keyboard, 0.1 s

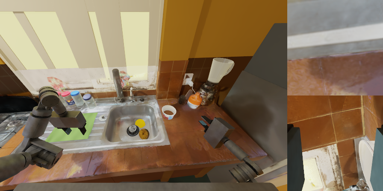R 387 514 412, -21 14 97, -15 97 -17, 32. L -399 517 332, 2 100 -2, 100 -2 -2, 82. Base. Camera 809, 0 60 80, 100 0 0

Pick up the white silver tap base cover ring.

R> x1 B 0 -2 -0.6
